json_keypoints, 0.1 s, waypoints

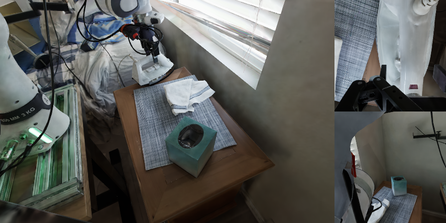R 464 265 109, -1 -4 -100, -16 99 -4, 70. Camera 276 -500 552, 18 66 -73, 91 -40 -13
{"arm": {"points": [464.9, 269.4, 228.6, 471.5, 220.3, 110.4, 456.8, 309.0, 107.0]}}

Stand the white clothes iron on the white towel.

{"arm": {"points": [464.2, 269.6, 230.7, 471.6, 220.2, 112.6, 456.8, 309.1, 108.9]}}
